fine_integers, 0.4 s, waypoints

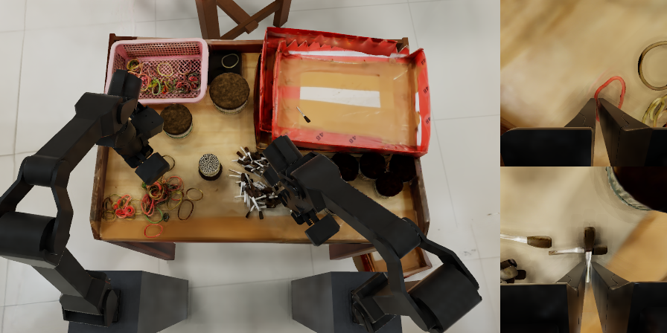R 204 -127 12, 0 0 -100, -81 -58 0, 4. L 320 224 12, 0 -1 -100, -71 -70 0, 2. Camera 28 -15 882, 30 -1 -95, 0 -100 2
20414,-12722,1208,-27915,14338,-25,375,32033,22429,1206,28931,-12075,96,152

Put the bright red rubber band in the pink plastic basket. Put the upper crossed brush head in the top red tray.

20233,-12779,6948,-27988,14309,-6,161,32035,22606,6816,29004,-12040,14,28
